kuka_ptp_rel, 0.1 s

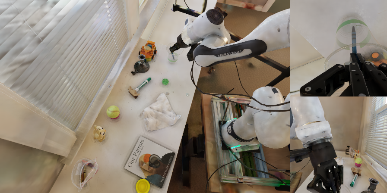R joints -7 -14 -42 -146 -20 162 13, 378 -401 89, 33 -32 -89, 70 71 0, 6. Camera 486 267 799, 3 -45 -89, -100 -8 1

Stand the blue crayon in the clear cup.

GRIP(20.2)
